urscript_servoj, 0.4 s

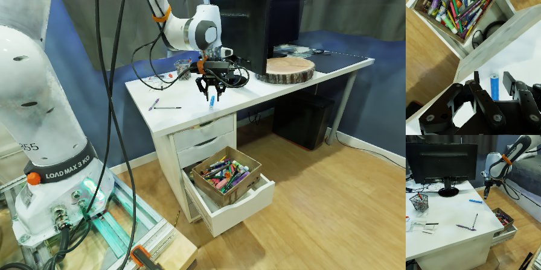R joints -7 27 11 -121 -9 149 -17, 578 43 67, 2 2 -100, -47 88 1, 44. Camera -33 -487 432, 58 59 -57, 66 -74 -9
servoj([-0.1304, 0.4714, 0.1931, -2.1132, -0.1521, 2.5991, -0.3054])
rq_move(129)

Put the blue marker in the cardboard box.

servoj([-0.0704, 0.5946, 0.1939, -1.9110, -0.1923, 2.4932, -0.3208])
rq_move(119)
